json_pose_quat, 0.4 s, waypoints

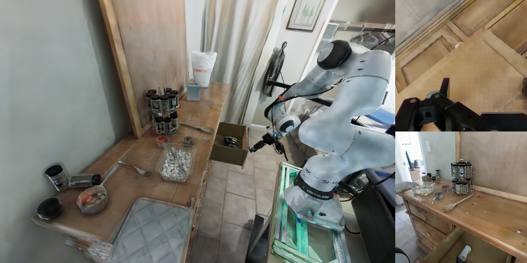R 270 -332 131, 53 35 -77, 17 85 50, 88. Camera 238 599 817, 37 -75 -55, -88 -47 6
{"arm": {"position": [0.270, -0.332, 0.131], "rotation": [0.246, 0.151, 0.930, 0.229], "gripper": 0.088}}

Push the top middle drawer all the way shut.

{"arm": {"position": [0.359, -0.330, 0.121], "rotation": [0.255, 0.156, 0.931, 0.209]}}
